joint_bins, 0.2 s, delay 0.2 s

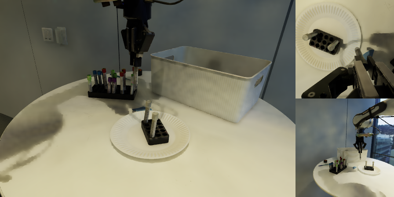R joints -3 -13 -8 -118 -5 100 22, 450 -108 190, -12 -2 -99, 52 85 -7, 17. Camera -57 -355 346, 83 34 -44, 39 -92 3

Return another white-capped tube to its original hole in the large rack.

132 131 134 127 130 136 139 1
